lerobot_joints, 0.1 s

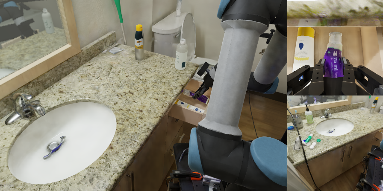R joints -293 -55 119 -159 -63 -79, 590 14 -91, 25 38 -89, 84 -54 1, 30. Camera -321 338 631, 78 -4 -62, -5 -100 0
{"j1.pos": -293.2, "j2.pos": -55.2, "j3.pos": 118.9, "j4.pos": -159.1, "j5.pos": -62.8, "j6.pos": -79.0, "grip.pos": 36}

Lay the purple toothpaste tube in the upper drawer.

{"j1.pos": -293.5, "j2.pos": -53.7, "j3.pos": 118.9, "j4.pos": -159.9, "j5.pos": -62.4, "j6.pos": -79.3, "grip.pos": 62}
